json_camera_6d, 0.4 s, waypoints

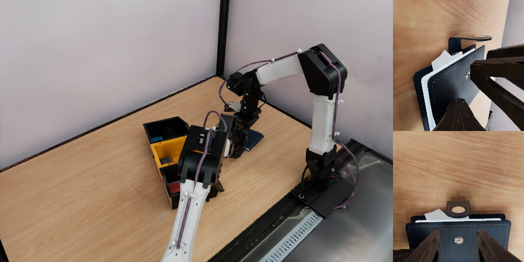R 180 -3 1181, -7 73 68, 64 -49 59, 32. L 178 38 1153, 53 -3 85, 34 -91 -24, 0. Camera 796, 0 -77 -64
{"right": {"position": [0.180, -0.003, 1.181], "rotation": [-0.763, -0.482, 0.430, 0.642, -0.492, 0.588], "gripper": 0.032}, "left": {"position": [0.178, 0.038, 1.153], "rotation": [-0.776, -0.421, 0.470, 0.344, -0.907, -0.244], "gripper": 0.000}}

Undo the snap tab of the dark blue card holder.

{"right": {"position": [0.178, -0.005, 1.181], "rotation": [-0.762, -0.494, 0.420, 0.642, -0.487, 0.592], "gripper": 0.032}, "left": {"position": [0.172, 0.066, 1.160], "rotation": [-0.783, -0.400, 0.476, 0.370, -0.915, -0.161], "gripper": 0.000}}
